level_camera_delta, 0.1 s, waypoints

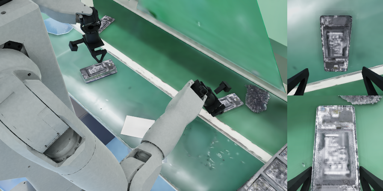R 326 994 723, 57 80 22, 40 -4 -91, 75. L -218 874 927, 0 100 -1, -45 0 89, 89. Camera 997, 0 78 62, 100 0 0

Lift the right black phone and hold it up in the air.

R502488510504499499479 L500500500500500500501
